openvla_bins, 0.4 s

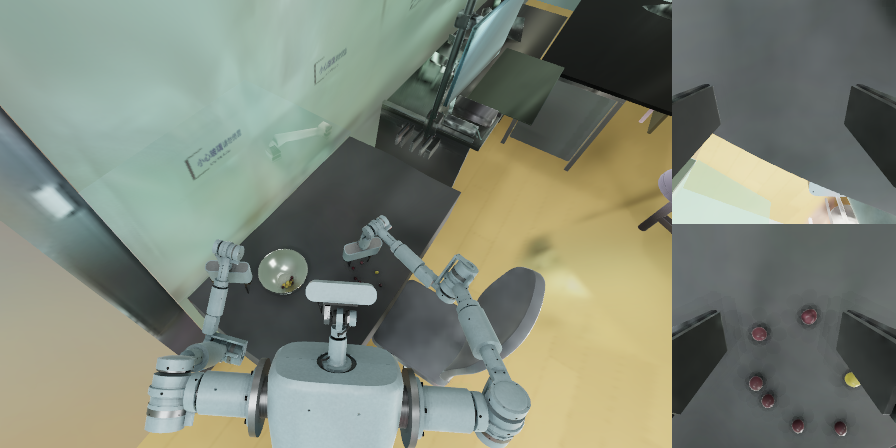R 98 162 1577, -7 43 90, 95 -23 19, 77. L -401 258 1426, -3 59 80, 100 5 -1, 88. Camera 1444, 3 -56 -83

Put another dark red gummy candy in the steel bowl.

130 130 132 128 128 128 226 128 128 128 128 128 128 252
